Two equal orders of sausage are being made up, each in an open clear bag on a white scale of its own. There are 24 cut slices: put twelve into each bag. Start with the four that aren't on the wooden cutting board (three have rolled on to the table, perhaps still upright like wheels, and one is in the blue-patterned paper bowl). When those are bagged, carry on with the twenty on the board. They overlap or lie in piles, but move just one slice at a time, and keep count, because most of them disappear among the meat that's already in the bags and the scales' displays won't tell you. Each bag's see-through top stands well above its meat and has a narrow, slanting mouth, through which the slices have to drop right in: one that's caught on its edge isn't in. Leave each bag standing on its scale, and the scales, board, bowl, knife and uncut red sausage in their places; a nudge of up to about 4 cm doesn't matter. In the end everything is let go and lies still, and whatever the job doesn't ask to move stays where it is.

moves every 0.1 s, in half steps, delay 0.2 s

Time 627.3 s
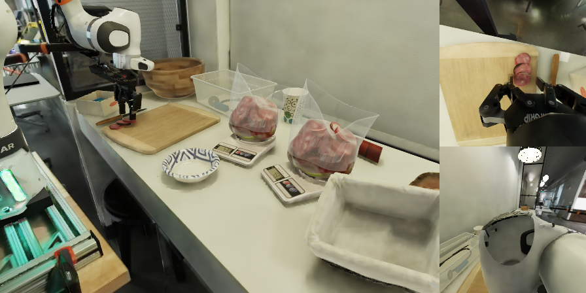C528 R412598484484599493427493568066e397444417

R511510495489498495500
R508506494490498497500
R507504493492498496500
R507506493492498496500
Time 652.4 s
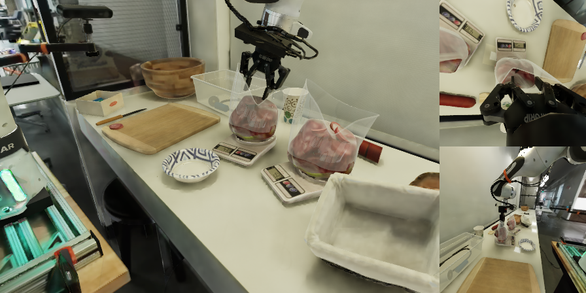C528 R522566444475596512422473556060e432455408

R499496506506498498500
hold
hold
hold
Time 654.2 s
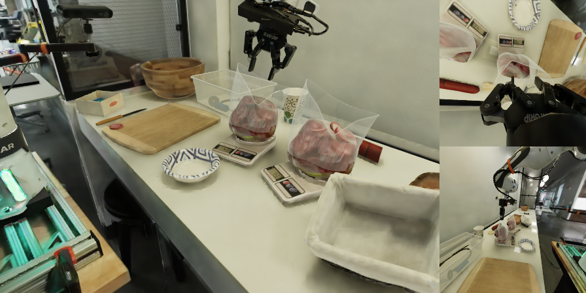C528 R525550443479596517419473553060e428448403

R285518515491502501500
R281548515490504497500
R288564512493504493500
R304570511493504490500
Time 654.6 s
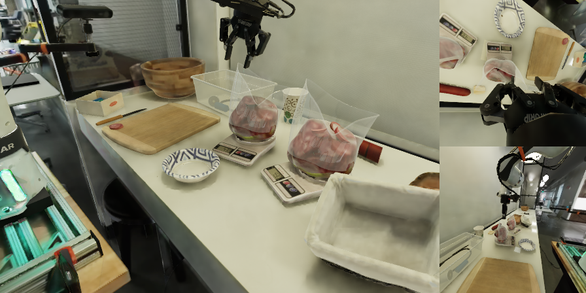C528 R505546447479597515419474553060e416438395

R318570509493504490500
R328564513492504489500
R336558518492506489500
R342554526492506486505
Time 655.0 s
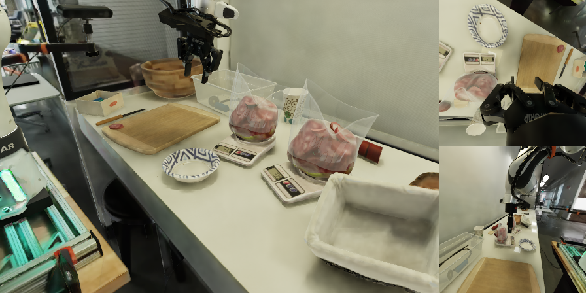C528 R476558452482598511418479554060e405431385

R345552531492506486505
R348554534492506486505
R352556536491504487500
R358558542491504487500
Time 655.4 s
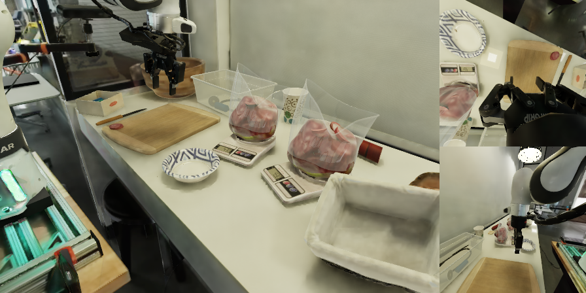C528 R454566457487599508418485555065e400429382

R361558546491506487500
R366564553491506487500
R369570558491506487500
R379576558489506488500
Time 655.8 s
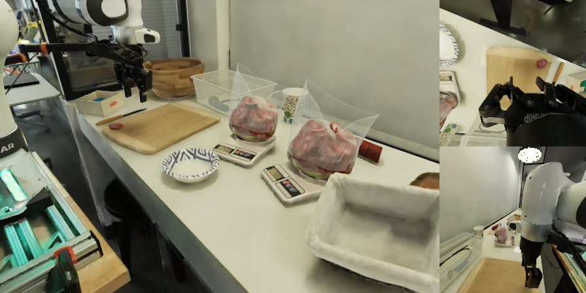C528 R426575465494600505417492555067e395429386

R391580560490506490500
R428578551493504493500
R462574544494504495500
R506550525495504496500
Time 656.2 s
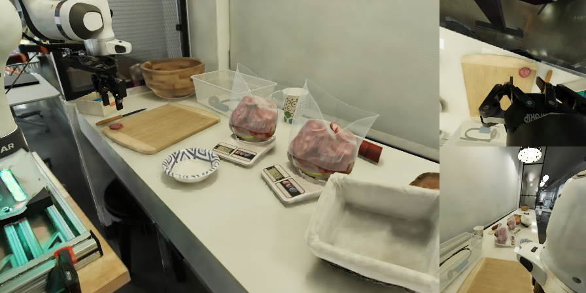C528 R407583471498600502417497556067e391431395

R534528510495506496500
R536510509498506497500
R530502508499506498500
R524502510
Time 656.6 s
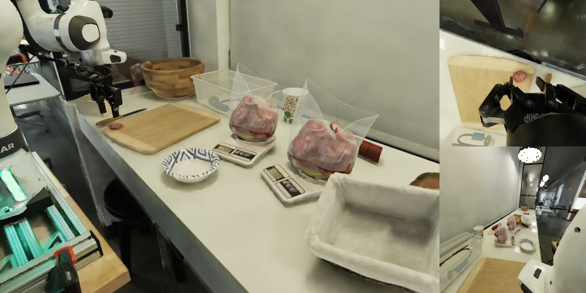C528 R402591473499600501417499556067e389435404

R519502509
R516502508
R516502508
R515502507
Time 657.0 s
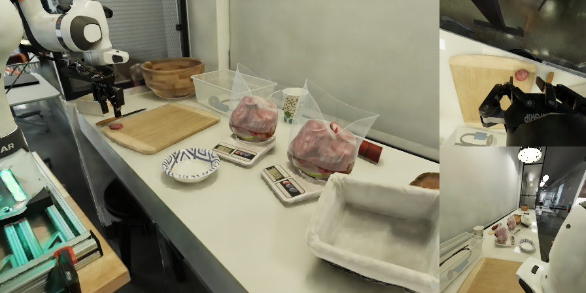C528 R403591474500600501418499557067e390435404

R512504504
R507506500
R503506498
R500504497
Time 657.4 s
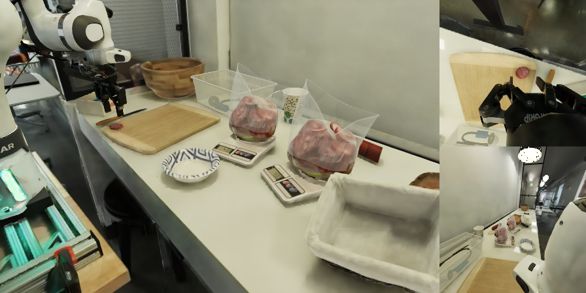C528 R405591475500600502418499558067e390435404

R499500498
hold
hold
hold
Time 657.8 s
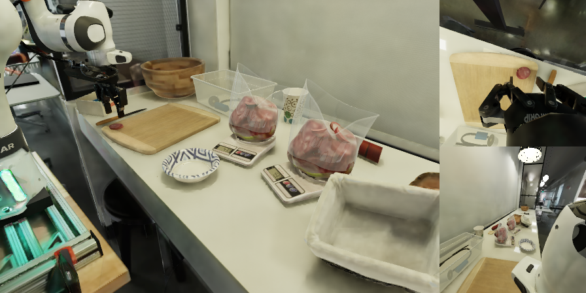C528 R405592475500600500418500557067e390436405

hold
hold
hold
hold
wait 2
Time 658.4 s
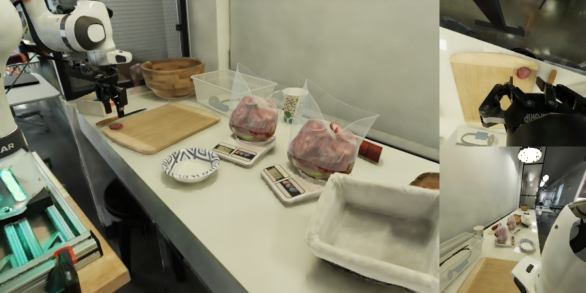C528 R405592475500600500418500558067e390436406

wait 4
R494518499
R492534499
R492548499
R491554501
R492554506
R494550509
R495542513
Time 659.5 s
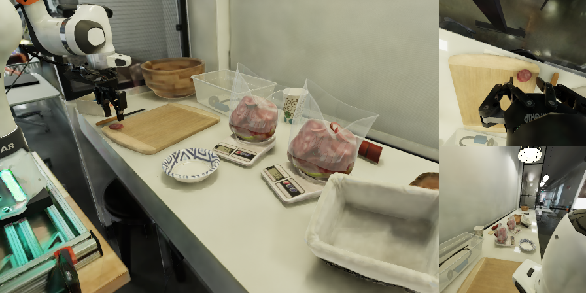C528 R405595473500600498418501557067e390437408

R498536514
R499534516
R499530516
R499528516
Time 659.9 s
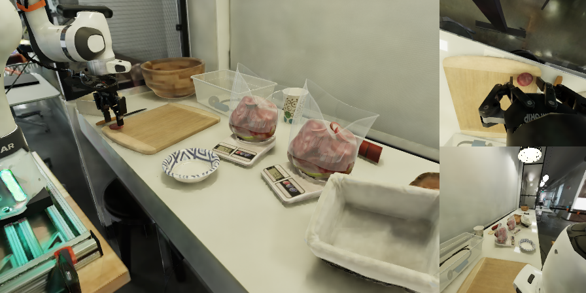C528 R404599473501600498418502557067e390440411

R499526516
R499524513
R499524513
R499524513
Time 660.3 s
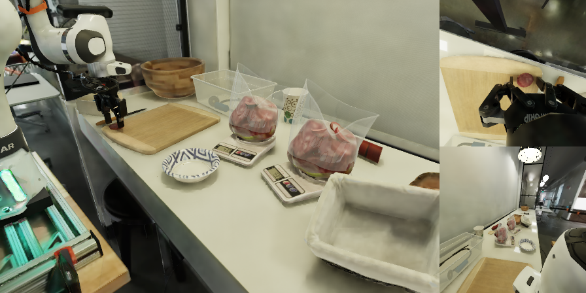C528 R404601473501600498418502557067e390441413

R499522513
R499522513
R499520513
R499520513
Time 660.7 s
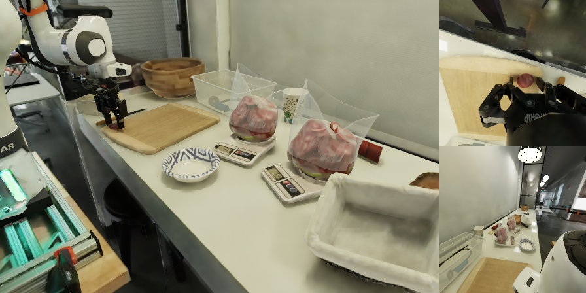C528 R404601473501600498418502557067e390441414

R499518513
R499518513
R500516510
R502512506
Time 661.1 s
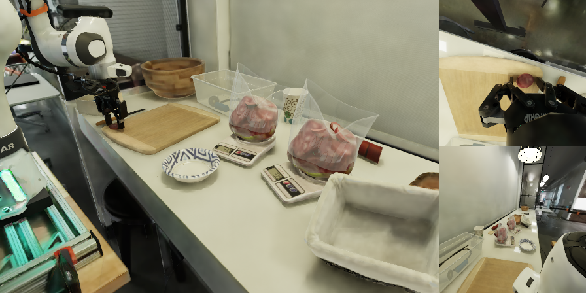C528 R404602474500600499419501558067e390442414

R502506503
R501506502
R500506500
R500506500
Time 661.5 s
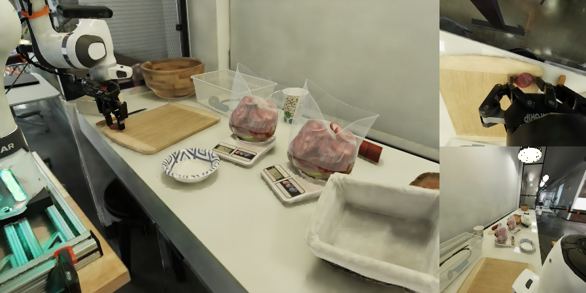C528 R404603475500600500419500558067e391443415

R500496500
R502486499
R502488499
R502488499
R500488497
